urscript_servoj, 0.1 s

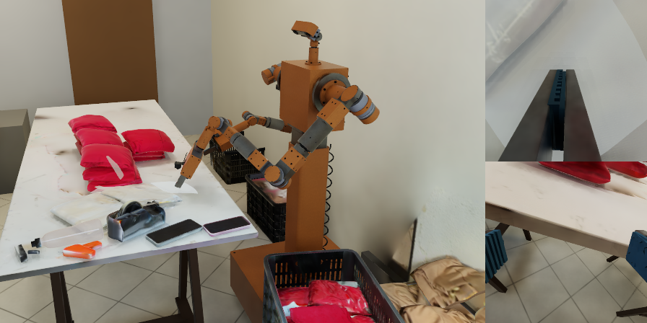R joints 70 -68 -81 -128 15 41 -6, 379 -397 11, 92 -1 -38, 10 -96 27, 88. L joints -133 -93 148 -91 -16 93 -43, 602 71 30, 47 -17 -87, -35 -94 0, 0. Camera 950 1736 739, -32 -88 -34, -94 35 0
servoj([1.2224, -1.1848, -1.4118, -2.2297, 0.2582, 0.7178, -0.1106]) # right
rq_move(0) # right
servoj([-2.3155, -1.6250, 2.5875, -1.5870, -0.2743, 1.6183, -0.7438]) # left
rq_move(255) # left

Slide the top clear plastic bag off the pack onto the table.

servoj([-2.2617, -1.6589, 2.5959, -1.6462, -0.2312, 1.7021, -0.7644]) # left
